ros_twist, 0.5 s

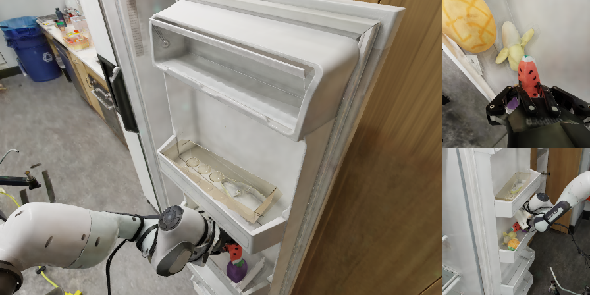R 734 -87 74, 50 -12 -86, 79 -33 51, 38. Camera 438 -421 915, 47 60 -65, 77 -64 -3

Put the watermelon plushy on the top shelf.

twist: {linear: {x: 0.000, y: -0.001, z: 0.004}, angular: {x: -0.01, y: -0.01, z: 0.01}}
gripper: {position: 0.000}
